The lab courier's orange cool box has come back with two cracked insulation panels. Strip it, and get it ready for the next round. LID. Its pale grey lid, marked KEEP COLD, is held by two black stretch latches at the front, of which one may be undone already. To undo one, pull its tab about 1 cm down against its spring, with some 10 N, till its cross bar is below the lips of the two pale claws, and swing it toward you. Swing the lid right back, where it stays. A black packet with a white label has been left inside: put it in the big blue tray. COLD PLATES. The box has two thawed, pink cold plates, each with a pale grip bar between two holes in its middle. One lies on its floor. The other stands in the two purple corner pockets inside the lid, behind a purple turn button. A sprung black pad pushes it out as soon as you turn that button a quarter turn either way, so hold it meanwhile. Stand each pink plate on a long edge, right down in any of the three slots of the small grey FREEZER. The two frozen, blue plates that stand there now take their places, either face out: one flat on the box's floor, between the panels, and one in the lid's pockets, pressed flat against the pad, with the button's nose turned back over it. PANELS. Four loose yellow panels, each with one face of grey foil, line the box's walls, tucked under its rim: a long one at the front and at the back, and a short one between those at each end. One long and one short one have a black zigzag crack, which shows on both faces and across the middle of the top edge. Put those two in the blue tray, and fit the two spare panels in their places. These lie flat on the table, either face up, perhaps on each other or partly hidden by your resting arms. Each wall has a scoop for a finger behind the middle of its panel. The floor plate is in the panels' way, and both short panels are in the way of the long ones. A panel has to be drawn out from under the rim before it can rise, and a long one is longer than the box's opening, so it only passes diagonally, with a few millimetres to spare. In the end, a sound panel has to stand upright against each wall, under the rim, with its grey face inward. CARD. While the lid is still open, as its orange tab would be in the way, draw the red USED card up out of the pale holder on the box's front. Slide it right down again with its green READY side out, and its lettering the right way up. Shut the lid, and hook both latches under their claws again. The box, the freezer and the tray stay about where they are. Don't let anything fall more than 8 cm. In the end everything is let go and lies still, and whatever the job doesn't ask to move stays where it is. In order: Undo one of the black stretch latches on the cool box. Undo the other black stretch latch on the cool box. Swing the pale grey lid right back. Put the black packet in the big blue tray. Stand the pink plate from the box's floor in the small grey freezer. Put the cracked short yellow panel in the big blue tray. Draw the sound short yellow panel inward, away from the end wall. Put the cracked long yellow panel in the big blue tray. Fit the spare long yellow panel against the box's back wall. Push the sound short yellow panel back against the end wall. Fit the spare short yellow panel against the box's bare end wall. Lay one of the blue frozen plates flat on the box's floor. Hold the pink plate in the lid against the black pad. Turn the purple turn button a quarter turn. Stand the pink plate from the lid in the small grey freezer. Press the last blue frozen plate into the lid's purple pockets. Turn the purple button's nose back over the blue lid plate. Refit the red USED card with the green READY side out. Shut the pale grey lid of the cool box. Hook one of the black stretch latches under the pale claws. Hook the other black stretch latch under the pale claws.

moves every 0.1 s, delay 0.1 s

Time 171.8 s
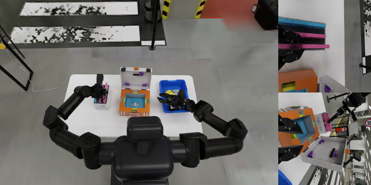C561 R546779402419534547551503586031e636718306 L440799418502588547600500496012e397722323

L500517500
L500514501
L500508501e503508499
L500504499e502506498
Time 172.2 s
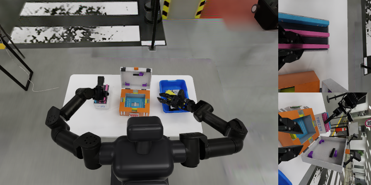C561 R546779402419534547551503586031e636718306 L440803418502588547600500496012e398725323

L500504499
L500503499
L500503499
L500503499
L500503499
L500503499
L500503499
L500503499
L500503499
L500503499
L500503499
L500503499500500500516
L500503499500500500516
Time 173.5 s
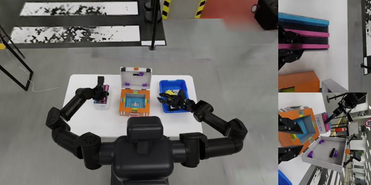C561 R546779402419534547551503586031e636718306 L440803418502588547600500496013e398726323

L500503498500500500514
L500502499500500500505
hold
hold
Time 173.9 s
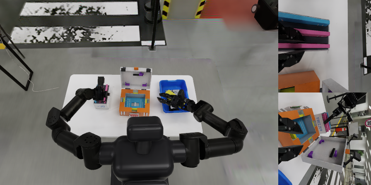C561 R546779402419534547551503586031e636718306 L441804418502588547600500496027e398726323

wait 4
L499486500
L499471500
L494458504
L489454505
L471466506
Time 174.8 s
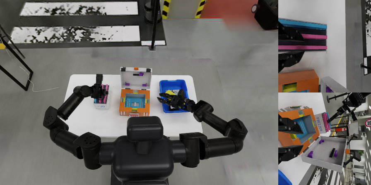C561 R546779402419534547551503586031e636718306 L437792417502589546600500496027e395721322

L458477508
L459496506
L471508505
L487516501
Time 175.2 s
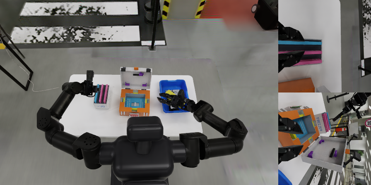C561 R546779402419534547551503586031e636718306 L424788419502588547600500496027e393717320

L495517500e503510499
L502509501e503509500
L504502501
L503497502
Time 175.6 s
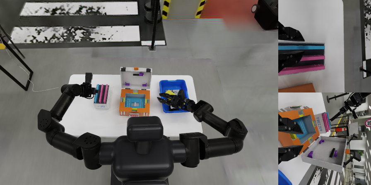C561 R546779402419534547551503586031e636718306 L420794419501589546600500497027e393719319

L503497502
L504497502
L504497502
L503498501
L501498501
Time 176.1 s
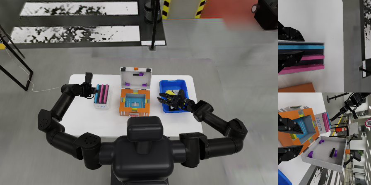C561 R546779402419534547551503586031e636718306 L421794419502588547600500497027e393719319

hold
hold
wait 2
L501504500
L501508500
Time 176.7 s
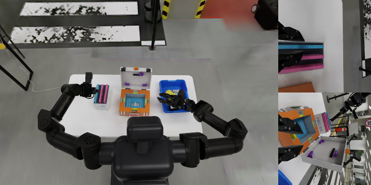C561 R546779402419534547551503586031e636718306 L421794420502588547600500496027e393720319

L500515499500499500500
L500519499
L500519498
L500516498
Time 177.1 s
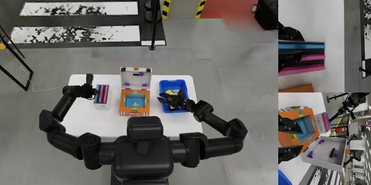C561 R546779402419534547551503586031e636718306 L422799420502588547600500497027e394721319

L499513498
L500511498
L499506499500500501474
L499503499500500501474
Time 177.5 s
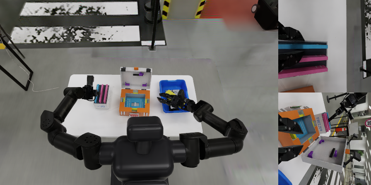C561 R546779402419534547551503586031e636718306 L422803420502588547600500497022e394723319

L500502500500500500483
L500502500499499500489
L500502499499499500489
L499502499500500500489
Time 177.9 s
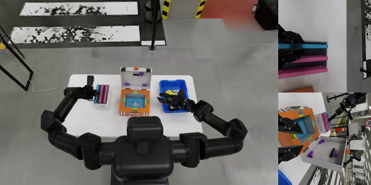C561 R546779402419534547551503586031e636718306 L422803420501588547600500498012e394723319

L499502499
L500501499
L500501499
L499502499
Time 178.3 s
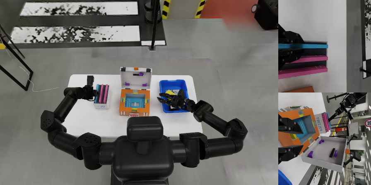C561 R546779402419534547551503586031e636718306 L422803420501588547600500497012e394723319

L499501499
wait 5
R490499500502501502500 L500496500
R481498500503502503500 L500490500
R459496497505503505500 L500480501
R443493498508505507500 L500471503
R431492495508505509500 L500465504
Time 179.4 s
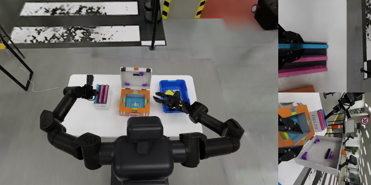C561 R535777403420526554556499583031e633724308 L421800419501589546600500498012e394721319

R431492496508505509500 L501462504
R436492496508504508500 L501460505
R444494498507504507500e464543503 L501460506
R463497499504503505500e472532499 L501460506
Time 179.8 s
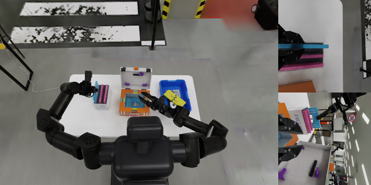C561 R507773402422509562562495579031e622740312 L421787418501589545600500498012e393717320

R479498500502503504500 L501460506
R492500502 L503453506502502500490
R497501500 L506446505502503499490
R501502500 L525453504504511498490
